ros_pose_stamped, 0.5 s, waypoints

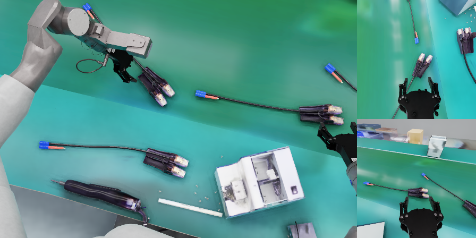R 471 -334 115, 79 23 -57, 27 -96 0, 70. L 524 206 73, 7 -50 -86, -99 8 -12, 70. Camera 108 -16 1061, 29 7 -95, 25 -97 0
right_pose: {position: {x: 0.4713, y: -0.3339, z: 0.1145}, orientation: {x: -0.878, y: -0.122, z: -0.458, w: 0.065}}
right_gripper: {position: 0.0702}
left_pose: {position: {x: 0.5239, y: 0.2062, z: 0.0731}, orientation: {x: 0.642, y: -0.721, z: 0.216, w: 0.146}}
left_gripper: {position: 0.0702}

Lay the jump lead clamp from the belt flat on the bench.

left_pose: {position: {x: 0.5115, y: 0.1741, z: 0.0611}, orientation: {x: 0.529, y: -0.825, z: 0.127, w: 0.153}}
